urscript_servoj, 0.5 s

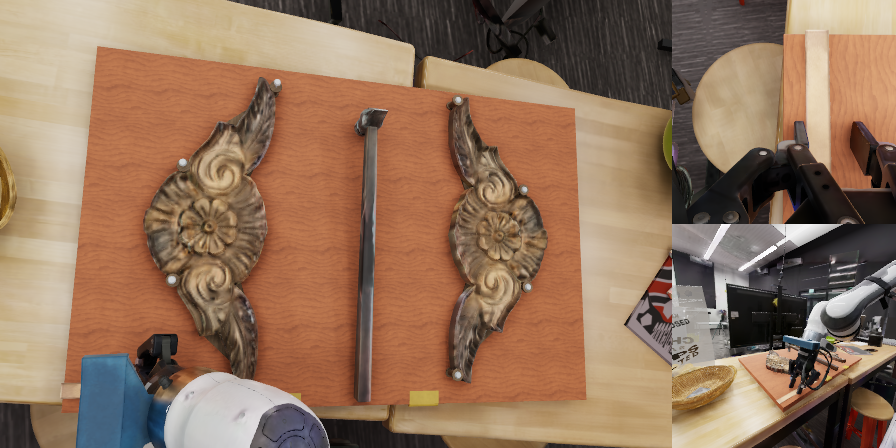R joints 33 -24 1 -156 35 144 101, 339 283 48, 3 42 -91, 100 -9 -1, 38. Camera 449 193 732, 12 -24 -96, -5 -97 24
servoj([0.5717, -0.4115, 0.0138, -2.7181, 0.6124, 2.5139, 1.7622])
rq_move(147)

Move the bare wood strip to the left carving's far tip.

servoj([0.5749, -0.4078, 0.0121, -2.7201, 0.6156, 2.5213, 1.7581])
rq_move(255)
